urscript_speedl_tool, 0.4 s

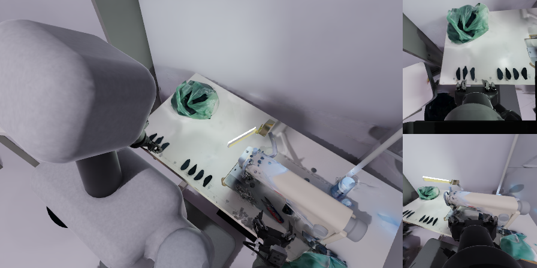R 236 932 220, 31 58 75, 92 2 -39, 89. L -220 1077 564, 21 94 27, 79 0 -62, 64. Camera 1159, -1 86 50, 100 2 0

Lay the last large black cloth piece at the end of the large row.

speedl(in_tool([0.000, 0.000, 0.000, 0.00, 0.00, 0.00]), a=5) # right
rq_move(0) # right
speedl(in_tool([-0.024, 0.018, -0.076, 0.00, -0.21, 0.00]), a=5) # left
rq_move(73) # left
